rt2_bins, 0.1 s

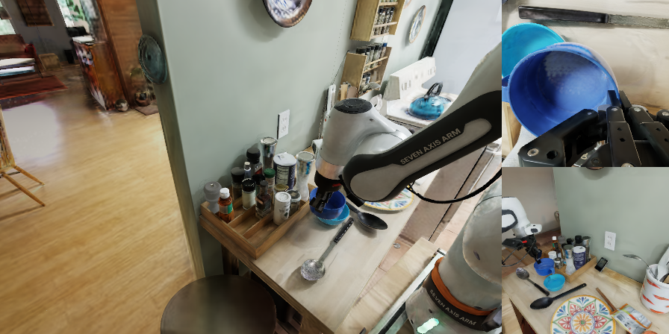R 340 58 128, 14 -11 -98, -24 96 -14, 4. Camera 29 536 644, 67 -48 -57, -59 -81 0

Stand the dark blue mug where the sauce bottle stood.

0 129 118 128 128 128 130 255
